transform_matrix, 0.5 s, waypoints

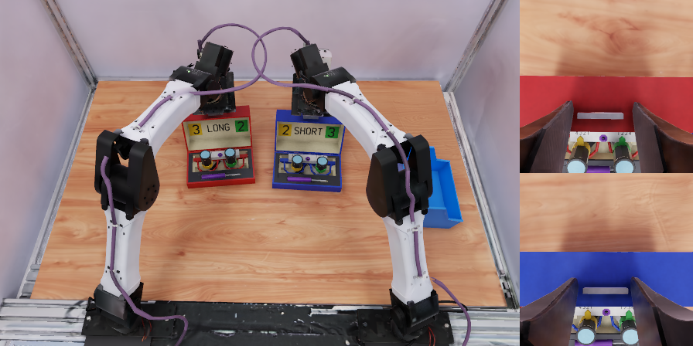R 508 -110 141, 63 -3 -77, -5 -100 0, 52. L 516 141 137, 63 7 -77, 10 -99 0, 56. Camera -184 -10 942, 53 3 -85, 3 -100 -2
right matrix: 0.772 -0.050 0.633 0.508 -0.036 -0.999 -0.035 -0.110 0.634 0.004 -0.773 0.141; gripper: 0.052
left matrix: 0.770 0.102 0.630 0.516 0.078 -0.995 0.065 0.141 0.633 -0.001 -0.774 0.137; gripper: 0.056

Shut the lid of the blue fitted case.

right matrix: 0.766 -0.050 0.641 0.507 -0.034 -0.999 -0.037 -0.111 0.642 0.006 -0.767 0.143; gripper: 0.043
left matrix: 0.765 0.110 0.634 0.516 0.086 -0.994 0.069 0.143 0.638 0.001 -0.770 0.141; gripper: 0.045
